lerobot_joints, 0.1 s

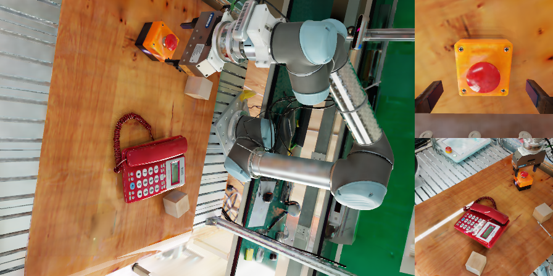R joints -34 -80 96 -106 -90 -13, 513 -202 98, 0 0 -100, -35 -94 0, 95. Camera 1078 -49 643, -81 9 -58, -58 -17 79
{"j1.pos": -33.6, "j2.pos": -80.3, "j3.pos": 96.1, "j4.pos": -105.9, "j5.pos": -90.1, "j6.pos": -12.9, "grip.pos": 88}

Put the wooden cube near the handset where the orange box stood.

{"j1.pos": -34.0, "j2.pos": -84.1, "j3.pos": 94.2, "j4.pos": -100.6, "j5.pos": -90.1, "j6.pos": -13.3, "grip.pos": 89}
